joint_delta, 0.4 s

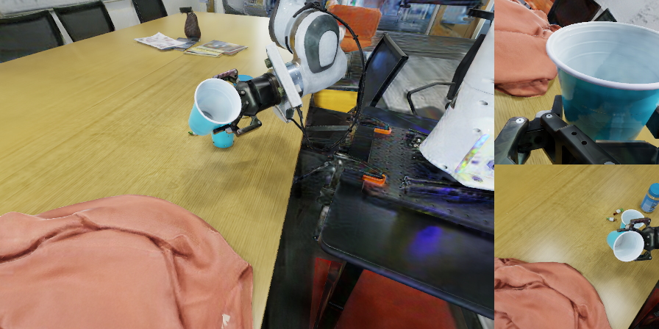R joints -7 34 -4 -143 120 103 -43, 493 120 180, 62 75 -23, 66 -33 68, 76. Camera 200 568 450, 31 -73 -60, -91 -42 4

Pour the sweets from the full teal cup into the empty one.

R522547527537427544719499
